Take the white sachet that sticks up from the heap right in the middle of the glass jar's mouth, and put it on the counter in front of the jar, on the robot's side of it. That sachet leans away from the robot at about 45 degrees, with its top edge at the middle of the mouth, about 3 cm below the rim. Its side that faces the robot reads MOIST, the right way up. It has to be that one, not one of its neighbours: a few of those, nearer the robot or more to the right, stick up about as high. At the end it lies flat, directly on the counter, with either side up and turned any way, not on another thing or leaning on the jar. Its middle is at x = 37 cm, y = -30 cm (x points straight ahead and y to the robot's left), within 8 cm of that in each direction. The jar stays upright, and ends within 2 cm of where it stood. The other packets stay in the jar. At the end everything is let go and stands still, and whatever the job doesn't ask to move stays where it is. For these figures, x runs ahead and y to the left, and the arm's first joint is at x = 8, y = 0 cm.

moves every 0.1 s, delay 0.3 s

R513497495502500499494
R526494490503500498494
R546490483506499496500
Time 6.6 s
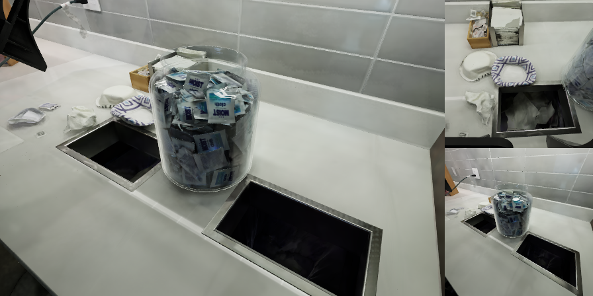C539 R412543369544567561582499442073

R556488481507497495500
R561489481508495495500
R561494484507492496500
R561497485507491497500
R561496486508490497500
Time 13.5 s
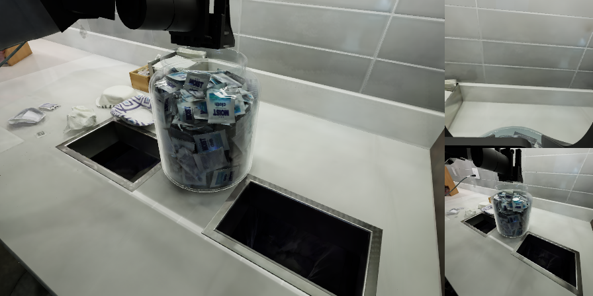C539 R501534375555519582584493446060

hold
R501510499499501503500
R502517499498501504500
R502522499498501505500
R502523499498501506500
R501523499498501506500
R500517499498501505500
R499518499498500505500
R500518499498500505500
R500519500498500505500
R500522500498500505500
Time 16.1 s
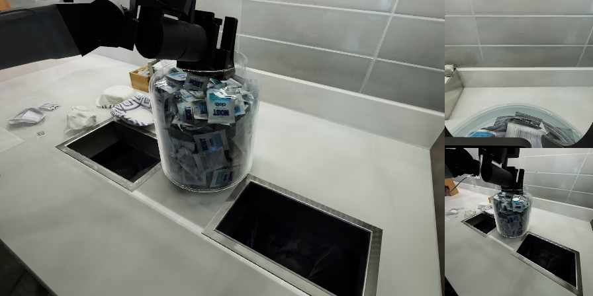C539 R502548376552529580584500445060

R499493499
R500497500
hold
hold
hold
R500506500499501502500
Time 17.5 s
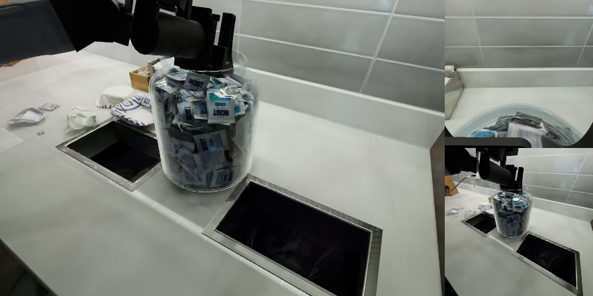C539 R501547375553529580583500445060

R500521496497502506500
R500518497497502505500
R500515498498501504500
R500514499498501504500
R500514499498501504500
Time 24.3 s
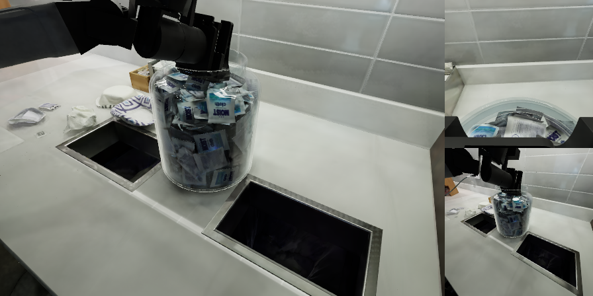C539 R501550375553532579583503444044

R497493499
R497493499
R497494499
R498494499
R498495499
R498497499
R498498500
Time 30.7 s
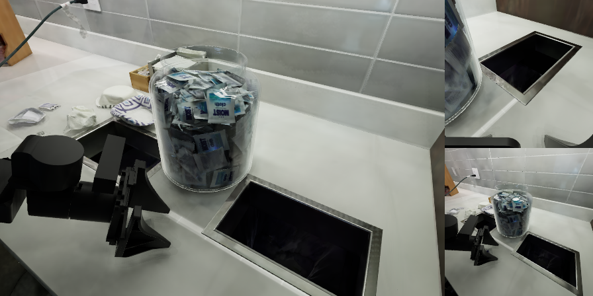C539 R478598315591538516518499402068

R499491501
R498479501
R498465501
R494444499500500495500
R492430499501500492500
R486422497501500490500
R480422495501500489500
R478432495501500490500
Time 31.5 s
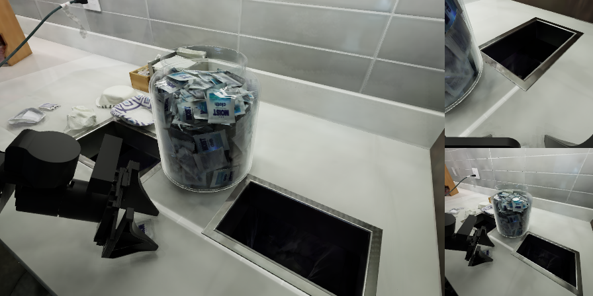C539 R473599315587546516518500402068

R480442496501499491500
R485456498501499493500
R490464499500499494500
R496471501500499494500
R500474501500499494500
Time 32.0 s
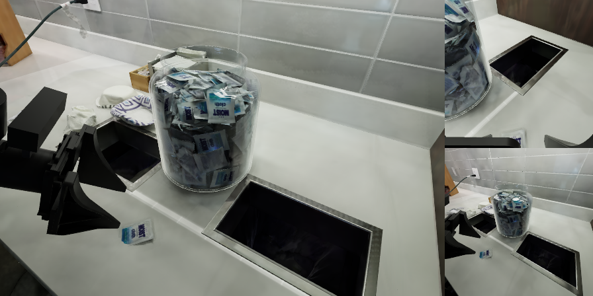C539 R462578312589543515517500401068

R502476501500499494500
R502476501500499495500
R502477501500499495500
R502476501500499494500
R503476502500499494500
R502482501500499495500
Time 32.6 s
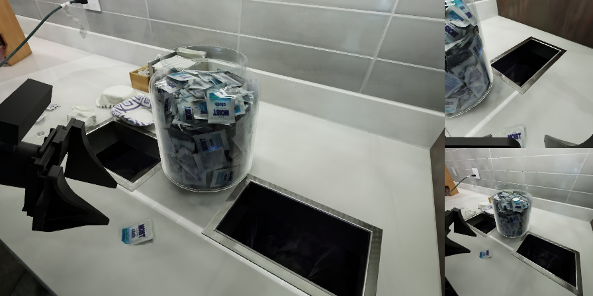C539 R459576312589543515517500401068

R501492501
hold
R500502501
R500502500
R500502500
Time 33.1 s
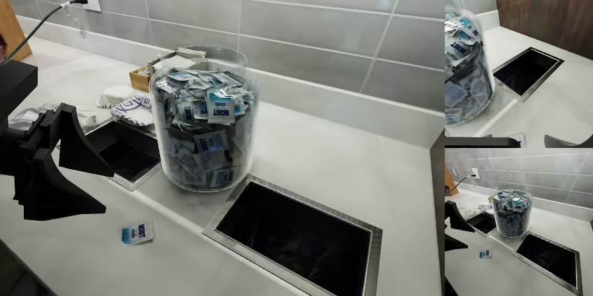C539 R460570312591538516518500402068

R500502501
R500502500
R500502500
hold
hold
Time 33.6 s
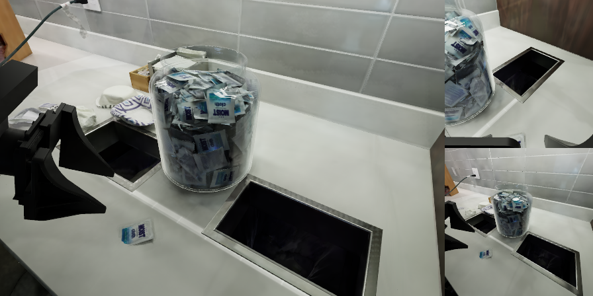C539 R460570312591538516518499402068

hold
R500502500
R500502500
hold
hold
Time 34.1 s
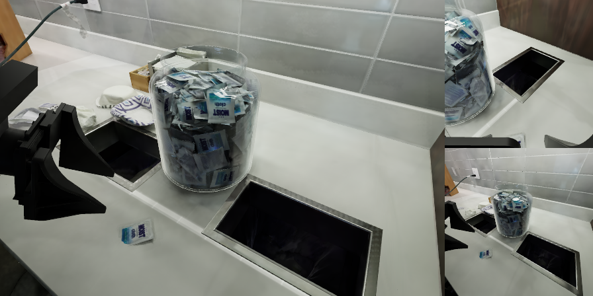C539 R460570312591538516518499402068

hold
hold
hold
hold
hold
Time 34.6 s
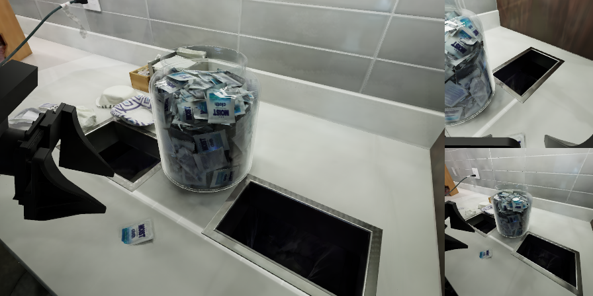C539 R460570312591538516518499402068

done
